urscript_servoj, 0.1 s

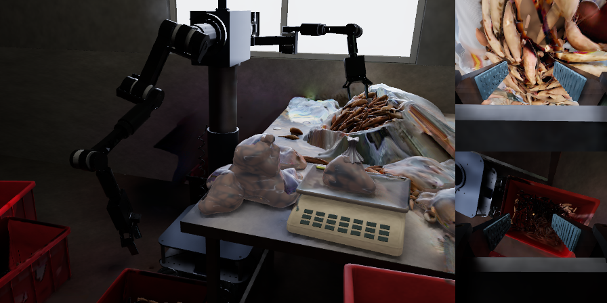R joints 72 -64 -45 25 87 -118, 17 -773 -128, 13 25 -96, 37 -91 -19, 68. L joints -1 52 -57 78 -73 59, 662 286 207, 22 -28 -93, 96 24 16, 73. Torso joints 297. Base. Camera 707 -1780 641, -31 89 -34, 94 34 0
servoj([1.2631, -1.1191, -0.7804, 0.4290, 1.5170, -2.0643]) # right
rq_move(49) # right
servoj([-0.0094, 0.9139, -1.0005, 1.3675, -1.2690, 1.0349]) # left
rq_move(34) # left
set_torso([0.297])
set_base([0.000, 0.000, 0.0000])

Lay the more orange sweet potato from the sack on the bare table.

rq_move(43) # right
servoj([0.0124, 0.9279, -0.9883, 1.3744, -1.2475, 1.0367]) # left
rq_move(63) # left
set_base([0.000, 0.000, -0.0002])
